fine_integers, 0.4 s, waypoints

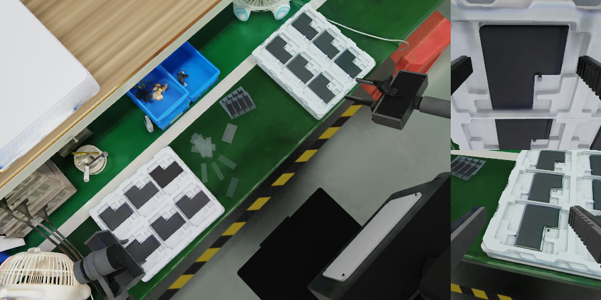R 324 -376 158, 81 18 -56, 20 -98 -2, 59. L 443 412 37, 0 -17 -99, 100 -2 1, 75. Camera 268 208 1187, 18 -17 -97, -70 -72 0
32450,-37601,15818,-26645,-2626,-14182,5910,44345,41187,3709,21526,21120,-1725,7473

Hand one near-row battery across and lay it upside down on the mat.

33339,-36026,16931,-24434,-5168,-14184,5593,44337,41206,1787,21590,21002,-1790,7300
